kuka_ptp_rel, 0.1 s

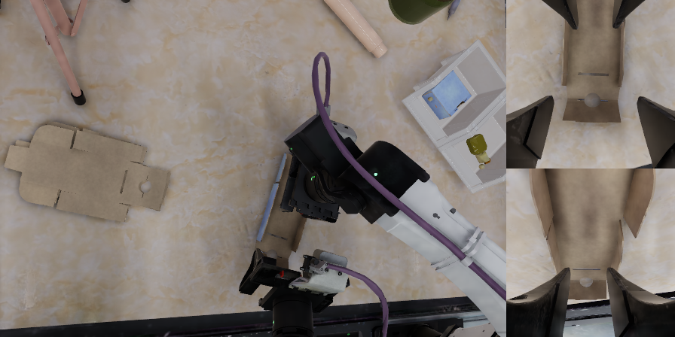R joints 41 121 97 -67 1 57, 272 -36 50, -3 -1 -100, -28 -96 2, 40. L joints -76 93 50 -15 -43 -47, 181 -7 60, 75 -21 -62, -28 -96 -1, 90. Camera 302 199 703, 5 -24 -97, -1 -97 24

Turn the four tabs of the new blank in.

R: PTP_REL {A1 0.01, A2 0.37, A3 0.12, A4 -0.29, A5 -0.23, A6 0.24}
R: GRIP(38.6)
L: PTP_REL {A1 0.23, A2 0.07, A3 -0.21, A4 0.35, A5 0.48, A6 0.29}
L: GRIP(89.7)
